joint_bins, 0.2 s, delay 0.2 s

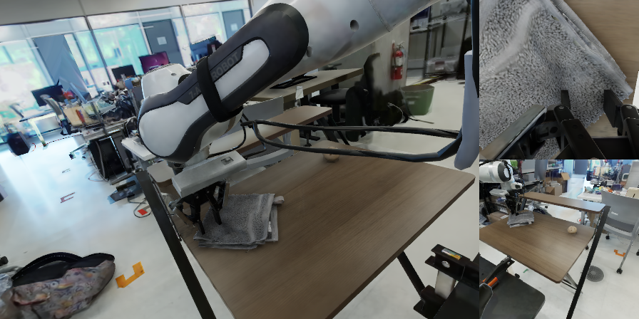R joints 17 86 17 -32 -20 116 26, 725 313 30, 0 0 -100, -2 100 0, 40. Camera 260 435 381, 82 -41 -40, -52 -83 -20

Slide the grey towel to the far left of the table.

127 131 136 132 120 125 128 116
